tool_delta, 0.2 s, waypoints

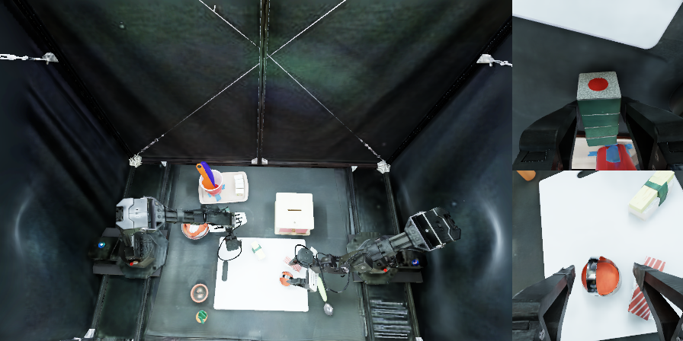R 138 1131 147, -78 62 -3, 18 26 95, 60. L -111 1200 367, -7 97 22, -96 0 -27, 37. Camera 1221, 1 89 46, 100 -1 0

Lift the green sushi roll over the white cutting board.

R500500500 L506503483500500499463
